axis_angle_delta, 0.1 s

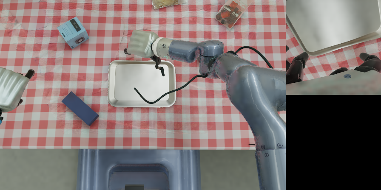R 472 -25 70, -8 -17 -98, 37 91 -19, 99, tips 1 73 139, -8 161 142, -16 91 88, -32 91 75, -50 89 66. L 329 335 176, 19 -9 -98, 89 -41 21, 71, tips 13 82 128, 28 140 142, 27 87 81, 43 82 71, 59 85 60. Camera 156 -7 862, 22 -1 -98, 0 -100 2

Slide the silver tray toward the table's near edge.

right position: 0.1 0.4 -0.3; rotation: -0.47 0.01 0.88 1.1
left position: 0.0 0.0 0.0; gripper: 7.8; thumb: 0.0 0.0 0.0; index: 0.0 0.0 0.0
